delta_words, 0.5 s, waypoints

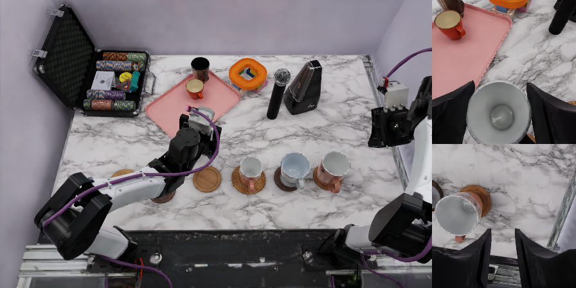R 438 749 436, -11 87 48, 98 1 19, 30. L -26 807 507, 35 25 90, 93 1 -37, 66. Camera 947, 0 87 49, 100 0 0

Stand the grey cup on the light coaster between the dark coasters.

R right 0 tipaway 0 open 1 L right 13 down 3 near 74 tipaway 2 cw 18 tipright 2 close 41
